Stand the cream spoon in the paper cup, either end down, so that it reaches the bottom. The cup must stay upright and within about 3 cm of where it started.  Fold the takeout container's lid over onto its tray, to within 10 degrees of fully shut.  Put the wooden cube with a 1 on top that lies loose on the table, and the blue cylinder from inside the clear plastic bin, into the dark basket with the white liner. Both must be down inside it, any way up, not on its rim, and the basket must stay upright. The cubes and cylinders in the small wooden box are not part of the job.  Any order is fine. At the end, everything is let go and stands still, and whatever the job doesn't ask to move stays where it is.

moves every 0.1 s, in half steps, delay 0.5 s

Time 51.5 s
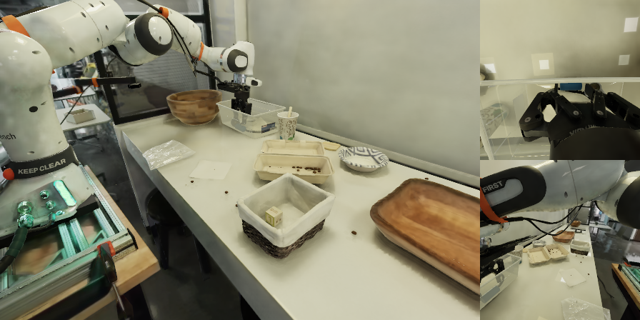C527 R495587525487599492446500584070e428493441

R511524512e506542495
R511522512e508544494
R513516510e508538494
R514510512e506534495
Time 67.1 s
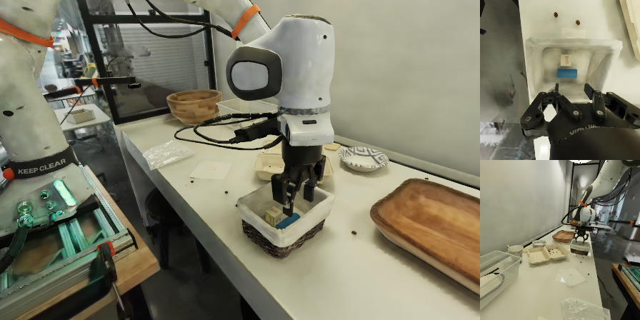C527 R527575351502600498575500566067e438442390

R474486596500492500482
R479492600502490499492
R483494602500490497500
R486496602501490494500
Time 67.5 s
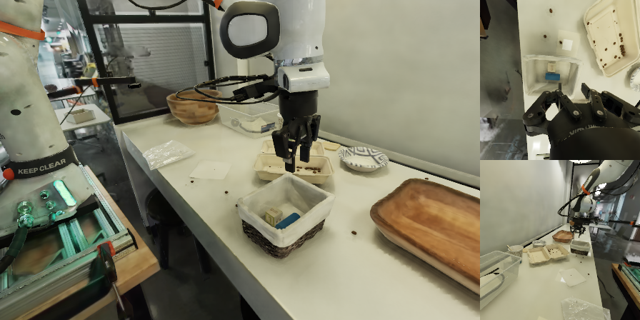C527 R529560368505600499571497571049e427433392

R487496604501490494500
R487496604501490494500
R489496603501490494500
R490496602500490493500
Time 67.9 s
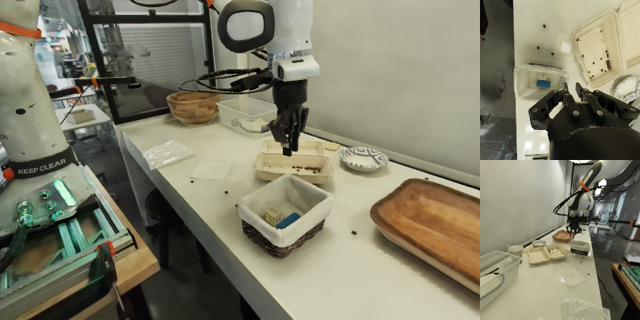C527 R528559382506600500565497576026e424432394

R492496600500488493500
R494498599498488494500
R495498598499490496500
R501500599498490494500
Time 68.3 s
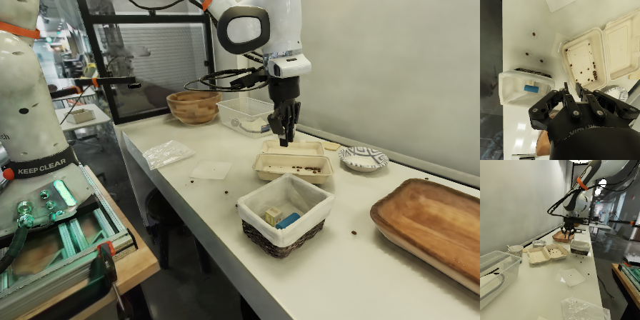C527 R528559397508600500558495582026e422432398

R504500599498490494500
R506504600496490495500
R509506600495490494500
R511508599495490494500
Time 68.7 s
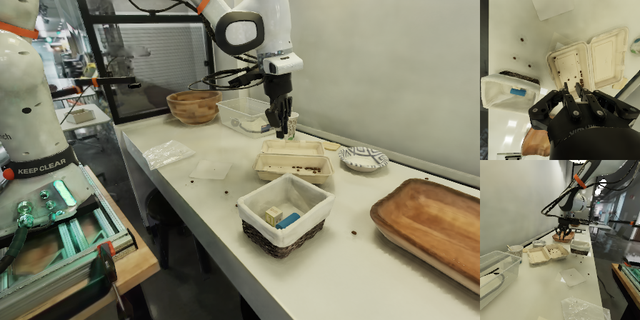C527 R527559412512599501550493587026e420432401

R511510599495490494500e507524537
R511516599495490494500e511528539
R511520599497490492500
R512524598498490494500
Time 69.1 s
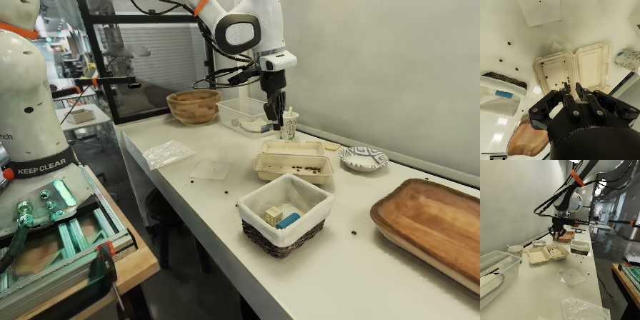C527 R527559427514599503542491590026e419433405

R513534592498492494500
R513544592496492495500
R513548585496494495500
R512540566
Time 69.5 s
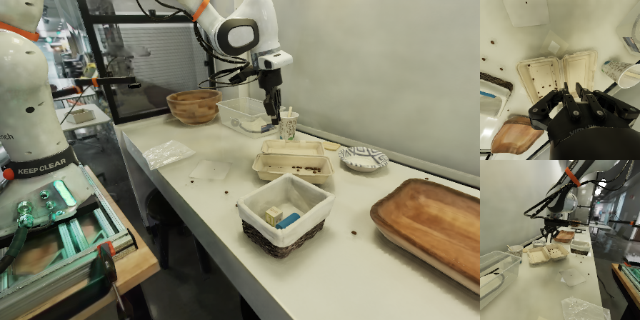C527 R528559442517598503533491594026e420436409

R512538556496500495500
R510534547
R508532544498502497500
R505528541
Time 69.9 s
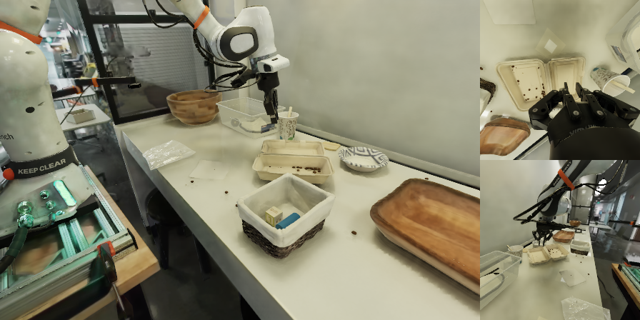C527 R528563455519598505526490596026e422440414

R505524536500502497500
R504520532
R503518528
R503516528499504498500
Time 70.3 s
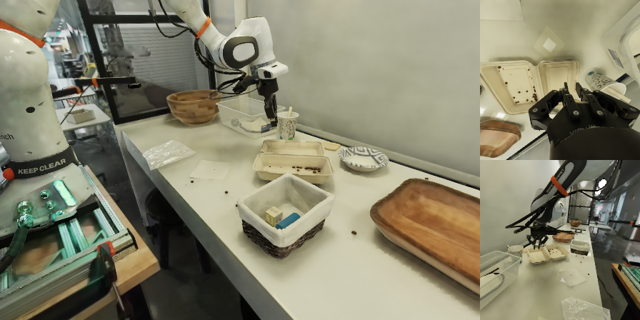C527 R529569463520598504522491597026e424445419

R503516528
R501516529502504499500
R499514523
R499510518
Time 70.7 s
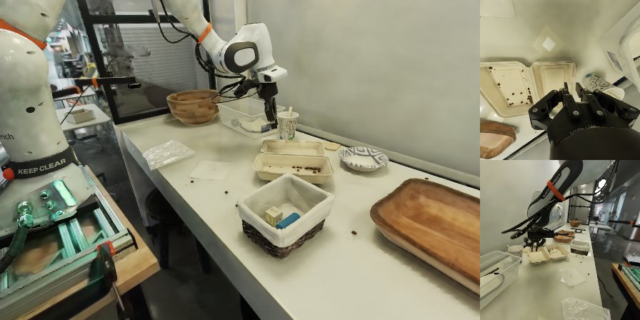C527 R530572467521598504520491597026e425448421

R498506514
R500504513
R500504513
R498504511
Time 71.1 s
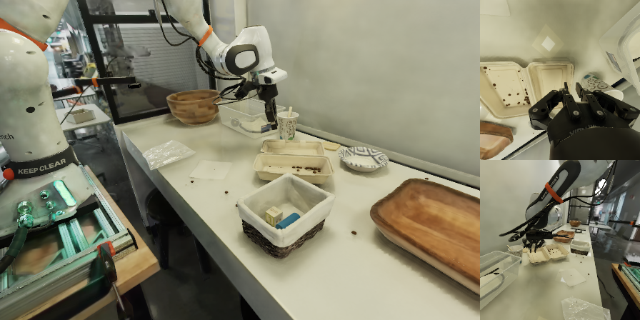C527 R530574469522598504519491598026e426450422

R497504510
R498502504
R500500500
hold
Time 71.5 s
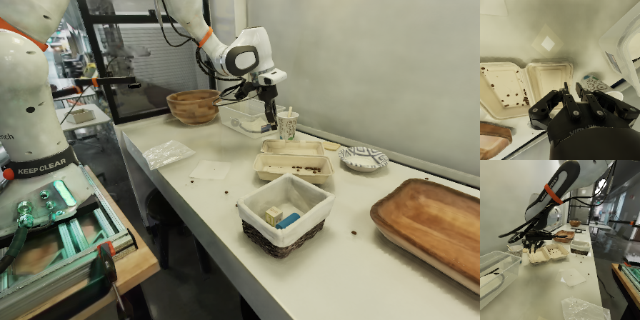C527 R530574470522597505520491598026e426450423

R504498495
R502498496
hold
hold
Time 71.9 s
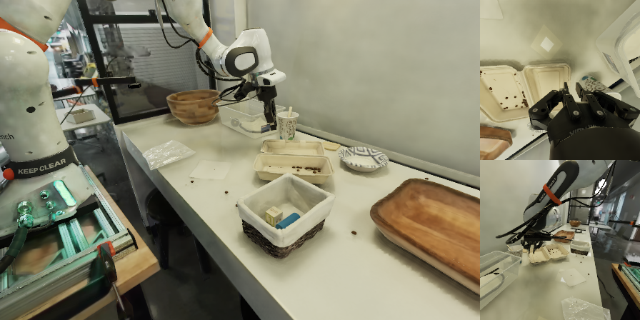C527 R530575471522597505522490597026e426451424

hold
hold
hold
hold
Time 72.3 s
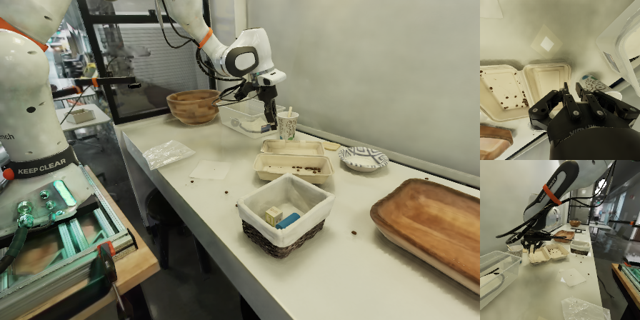C527 R530575471522597505522490597026e426451424

R500518503482498503500
R498534507468498507500
R500550513454498509500
R506558515450498510500
R513548510461498504500
R521546502465500503500
R522538493465500503500
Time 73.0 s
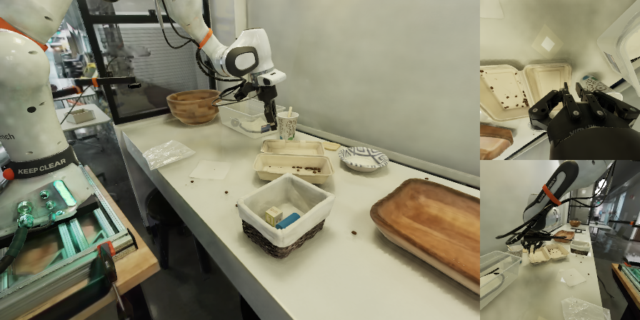C527 R530575471521598502522493597026e426453425

R522530489468502504500
R518524491474500502500
R517522493481500501500
R514518489486500501500
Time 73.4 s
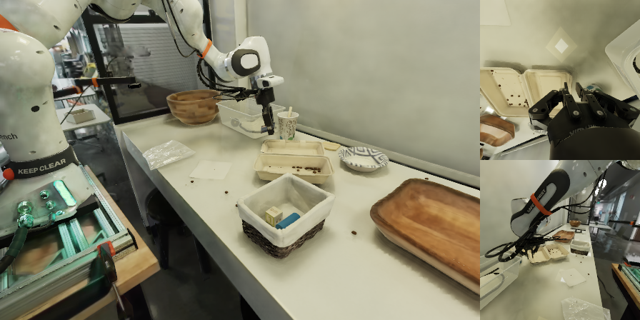C527 R528583474516597484520513597026e425462433

R513514488487502500500
R512512486490502500500
R511512484490502500500
R511508484493502500500
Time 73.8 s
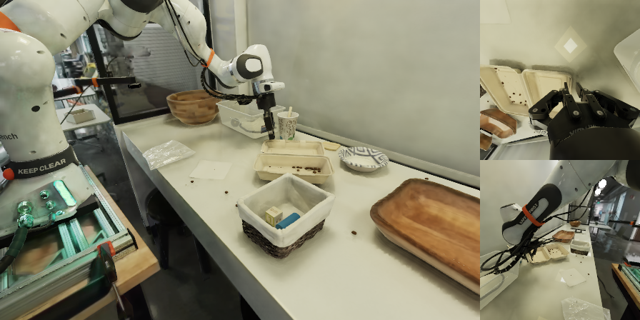C527 R528588474514595472519525595026e427472437

R511504484493502500500
R511500484496502501500
R510496483
R510494483
